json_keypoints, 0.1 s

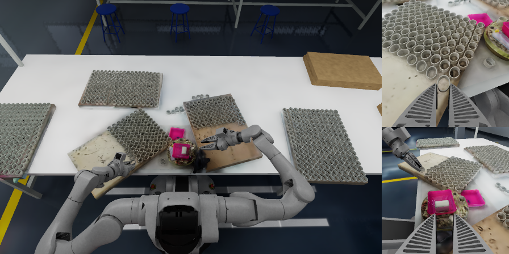R 450 -124 172, 15 77 -62, 98 -20 0, 34. L 369 309 76, 55 -20 -81, -33 -94 0, 25. Camera -168 -18 1261, 57 -3 -82, -1 -100 2
{"right": {"points": [431.2, -216.2, 246.6, 423.2, -118.5, 172.3, 476.1, -129.3, 172.1]}, "left": {"points": [303.3, 332.2, 173.0, 361.8, 287.5, 75.6, 376.7, 329.8, 75.5]}}

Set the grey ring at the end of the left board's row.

{"right": {"points": [431.3, -216.4, 246.7, 423.3, -118.7, 172.3, 476.2, -129.5, 172.1]}, "left": {"points": [306.6, 332.4, 169.3, 365.8, 289.4, 72.0, 379.5, 328.6, 71.9]}}
